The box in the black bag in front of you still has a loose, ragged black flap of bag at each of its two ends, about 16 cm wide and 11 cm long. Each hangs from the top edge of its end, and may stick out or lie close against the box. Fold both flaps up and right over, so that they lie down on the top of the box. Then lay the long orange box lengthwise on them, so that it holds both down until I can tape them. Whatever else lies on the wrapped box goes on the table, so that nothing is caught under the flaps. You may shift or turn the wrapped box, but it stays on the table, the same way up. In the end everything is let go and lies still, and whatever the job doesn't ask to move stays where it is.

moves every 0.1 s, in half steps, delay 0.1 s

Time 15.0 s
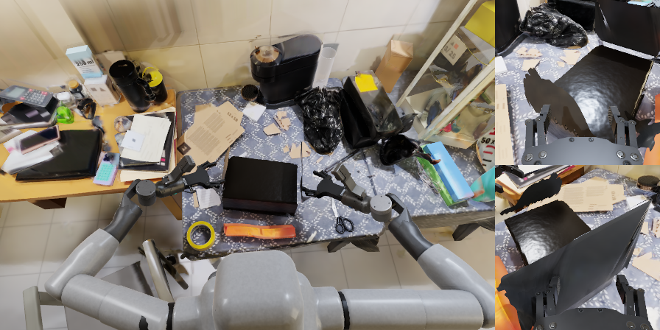C563 R553747359429544555562501579072e636691256 L478745364584535541544499410072e385707267

R412556509493488489500 L572554496488510527500
R447552509495492490500 L548552498490508521500
R470540505496496494500 L530538499495504514500
R490524505 L510526501497500510500
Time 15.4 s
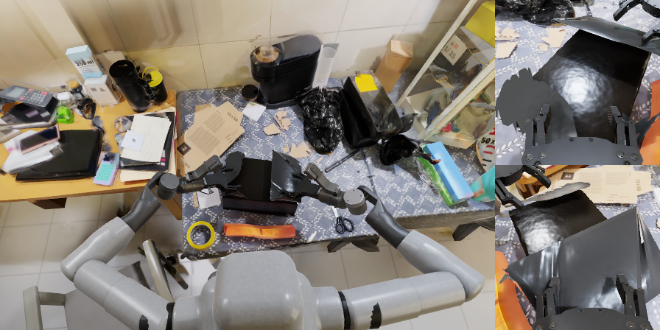C563 R538756360429551548556500583072e634701268 L490754363580550533538499408072e390709277

R494514501 L506514499
R500506502 L500504502
hold
hold
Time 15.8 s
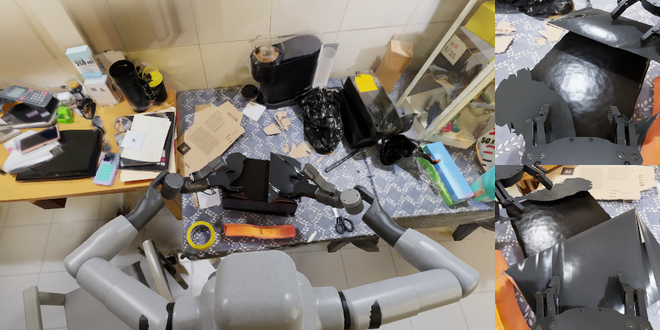C563 R537759360429552547556501583072e634702270 L491757363579553532538499408072e391710278

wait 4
R506494499 L486482495
R510490499 L473462488
R522476498 L462436475
R528464498 L457422466
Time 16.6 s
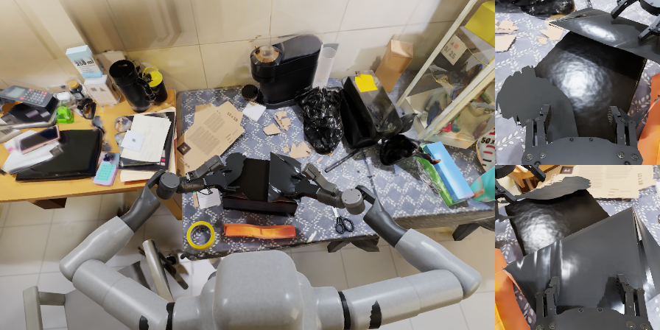C563 R539758360429553547556501583072e634701268 L488753361578554532539498408072e389707276

R540454499 L495444442501512508500
R546452498 L536472423498522518500
R553454506504496500500 L572494406496528520500
R557460511504492502500 L586504402498528520500
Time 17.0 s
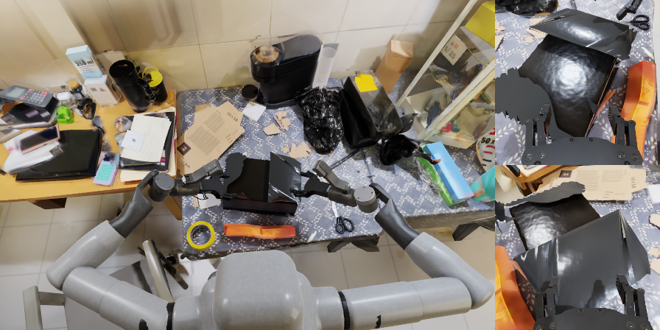C563 R547751359429553546555501584072e636697263 L489744349576561524530500405072e386703273

R566468521504490502500 L582520405498530520500e526516546
R568472522504490502500 L575530409496530520500e532520551
R568474524504490504500 L556556425495524516500
R568474524504490504500 L537582437495522514500
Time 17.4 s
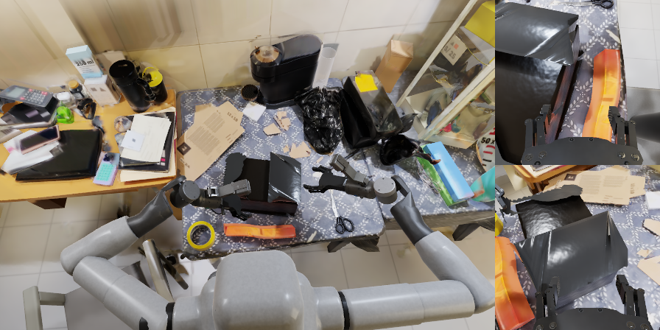C563 R558745361424550541547501588072e636695261 L504750332569572509512501401072e391705281

R560478523502492504500 L516606450495518514500
R550480522502492502500 L508612457495518512500
R535484515502494502500 L502590472495510508500
R525486512 L503566484494504504500
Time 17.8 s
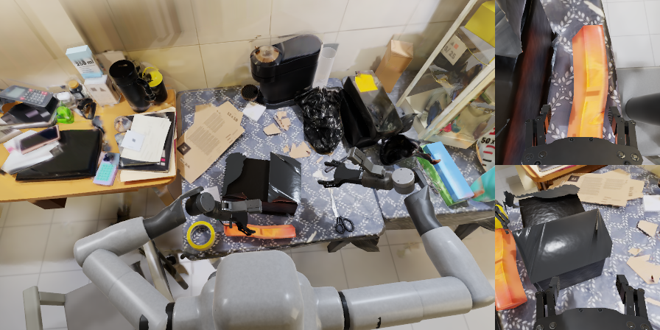C563 R569742364420548536541501591072e636696263 L507769324562579500499500400072e395709285

R511490507 L501532494e506522498
R502492504 L501512494e502516496
R500494502 L504498496
R500496502 L502498498
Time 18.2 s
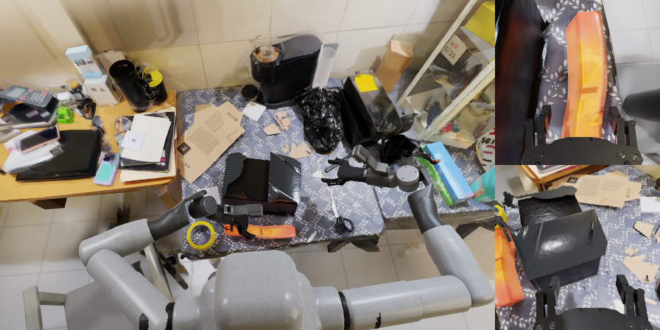C563 R571741365420548536541500591072e636696264 L507775323561580498499499400072e396712286

R500496502
R500496502
hold
hold
hold
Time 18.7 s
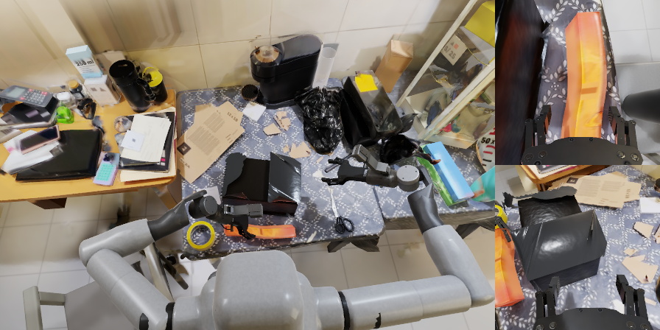C563 R571741366420548536541500591072e636696264 L507775322561579498498498400072e397713286

hold
L512520497502500498500
L522540496
L526558494
L524562496
L518550496
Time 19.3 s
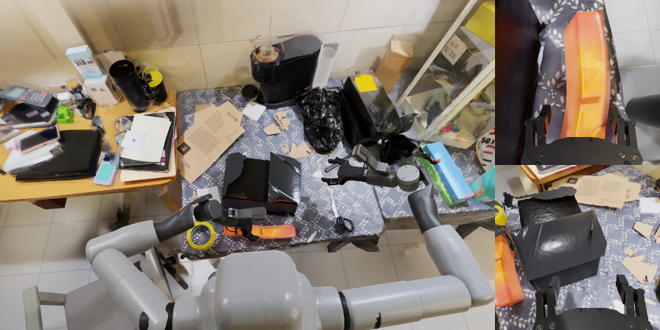C563 R571741366420548536541500591072e636696264 L512784322562579499498500400072e400717287

L512536497
L506518501500498500460
L500508500500498500460
L498504500498500500460
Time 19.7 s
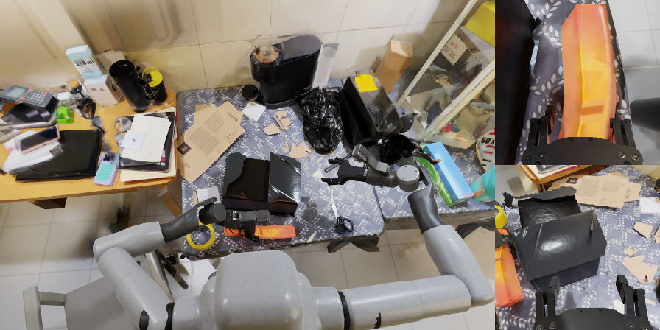C563 R571741366420548536541500591072e636696264 L514788322562579499499499400060e402720288

L498504500498500500460
L498504500500500500460
L498504500500500502460
L498504500500498502460
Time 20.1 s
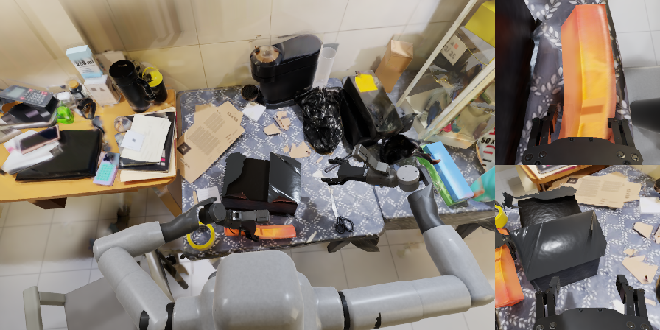C563 R571741366420548536541500591072e636696264 L514788322562578498498499400057e402720288

L498504500
L498502500
L496502498
L496502498
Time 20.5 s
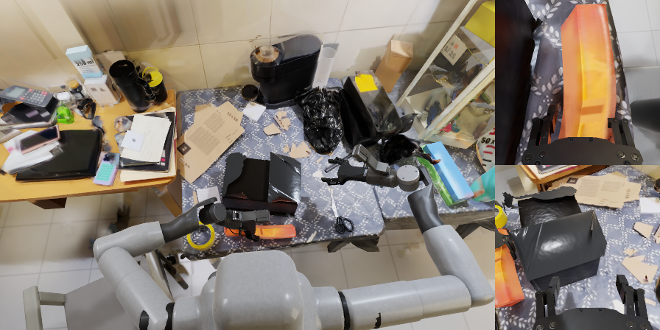C563 R571741366420548536541500591072e636696264 L514788322562579499499499400056e402719288

L498502500
L498502500
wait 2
L498478500
L498452500
L503404510
L506370520
L506354526506502496490
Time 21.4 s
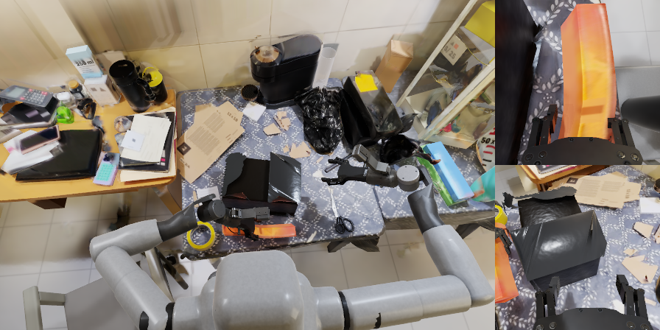C563 R571741366420548536541500591072e636696264 L513778321561580497500497400056e401716289

L506354526506502498490
L506370542
L511384555506502498490e519458531
L511422585504504498490e531462539
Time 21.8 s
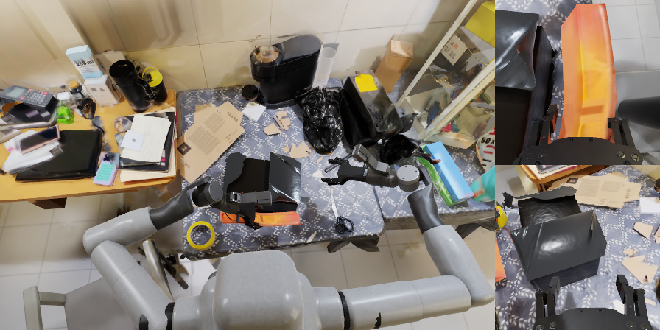C563 R571741366420548536541500591072e636696264 L513753326561579497499497400056e402706294

L513448607504506498490
L511474630504506498490
L511486636504508498490
L511498632502506500490
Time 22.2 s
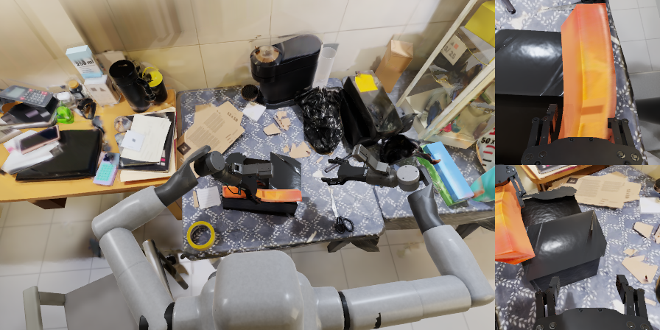C563 R571741366420548536541500591072e636696264 L515745348562579495494498400056e410700302

L510502620502506500490
L508524572
L505544532
L504542504
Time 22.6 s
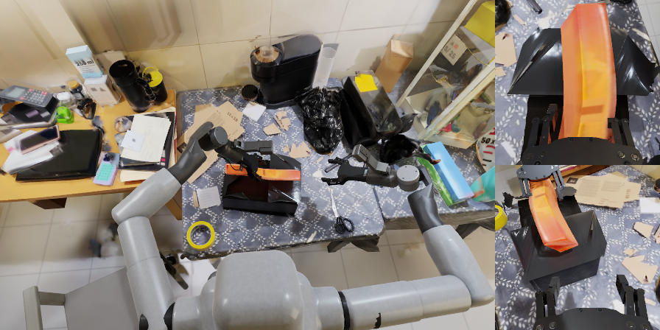C563 R571741366420548536541500591072e636696264 L516749366561579493491499400056e423697309

L506528499
L506508499
L504498500
L504496500
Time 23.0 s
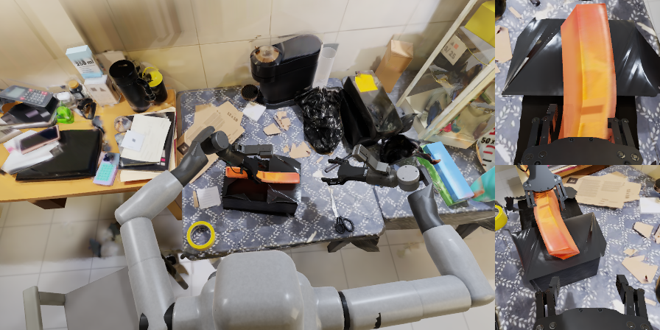C563 R571741366420548536541500591072e636696264 L516755367561579493491498400056e423700309

L504496500
L504496500
L504496500
L504496500
L502496500
L502496502
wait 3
L500498500500500500517
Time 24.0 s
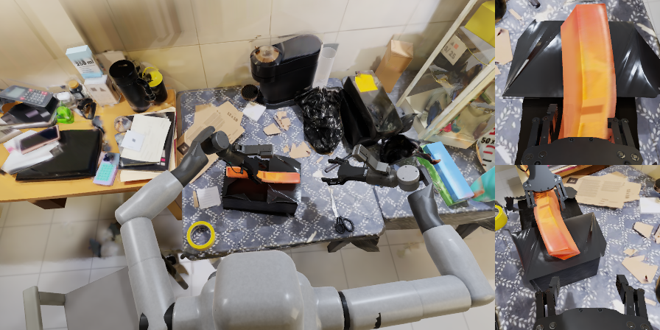C563 R571741366420548536541500591072e636696264 L517754367561579493490499400056e423700309

L500498500500500500517
L500498500500500500515
hold
hold
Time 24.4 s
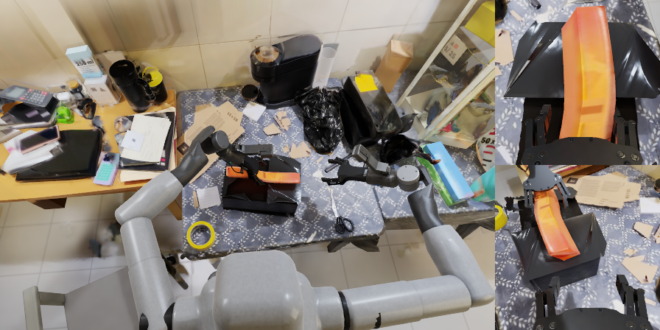C563 R571741366420548536541500591072e636696264 L517754367562579493490499400072e423700309

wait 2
L490482499500500496500
L482462502499500490500
L468442505499498486500
L460434501499496484500
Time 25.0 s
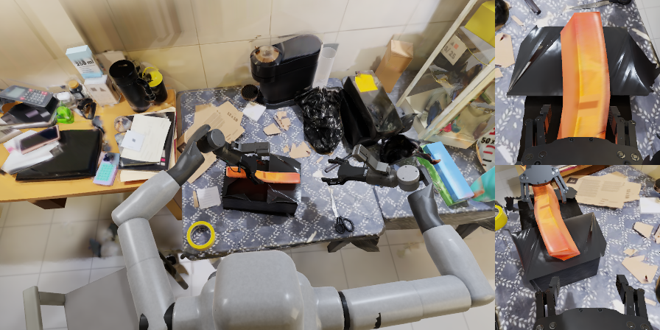C563 R571741366420548536541500591072e636696264 L515749366565576492490498401072e419700307

L433438492502472480500
L410446482506450477500
L393460467504440480500
L392462461504440480500
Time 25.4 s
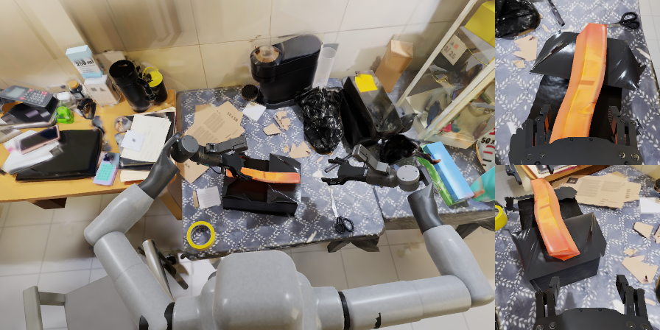C563 R571741366420548536541500591072e636696264 L501737365575565511514500401072e402702295

L413472467503454484500
L436484473501468488500
L467494487501484494500
L486500495
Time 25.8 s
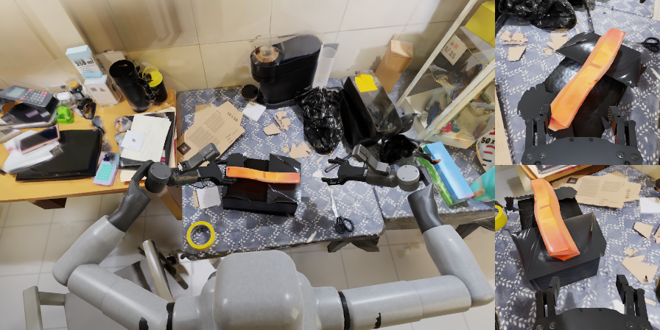C563 R571741366420548536541500591072e636696264 L485731359575556535543499410072e387705274

hold
L496500502
L496502502
L496502502
hold
